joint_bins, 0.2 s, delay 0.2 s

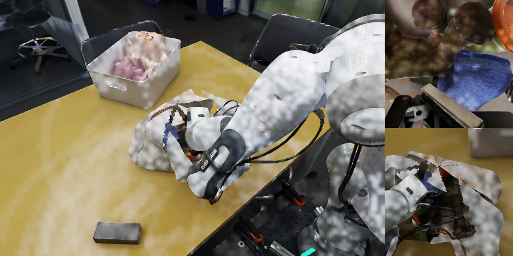R joints 69 14 -34 -153 30 208 -19, 518 221 64, 69 11 -71, -35 92 -19, 84. Camera -21 495 746, 59 -38 -71, -55 -84 0

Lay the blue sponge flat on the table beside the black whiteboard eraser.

128 130 128 130 127 124 127 245
